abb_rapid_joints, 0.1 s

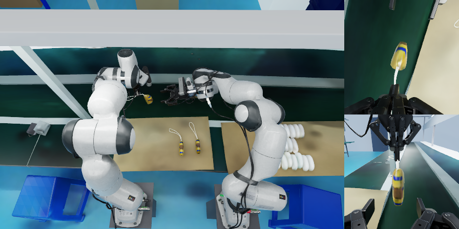R joints -13 46 36 -103 73 126 -138, 581 133 162, -7 97 -22, 100 7 0, 71. L joints -24 8 22 -120 -3 127 72, 566 272 211, 0 0 -100, -95 -31 1, 2. Camera -98 28 1248, 45 3 -89, 2 -100 -2
T_ROB_R: MoveAbsJ [-12.5,46.3,35.7,-102.6,72.6,126.0,-138.4], vmax, fine, tool0;
T_ROB_R: g_MoveTo 71.3;
T_ROB_L: MoveAbsJ [-23.8,8.0,22.3,-119.6,-3.0,126.8,71.8], vmax, fine, tool0;
T_ROB_L: g_MoveTo 2.3;

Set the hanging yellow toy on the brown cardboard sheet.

T_ROB_R: MoveAbsJ [-11.7,46.7,35.6,-102.1,72.8,126.7,-138.2], vmax, fine, tool0;
T_ROB_R: g_MoveTo 72.1;
T_ROB_L: MoveAbsJ [-23.8,8.0,22.3,-119.5,-3.0,126.8,71.8], vmax, fine, tool0;
T_ROB_L: g_MoveTo 0.0;
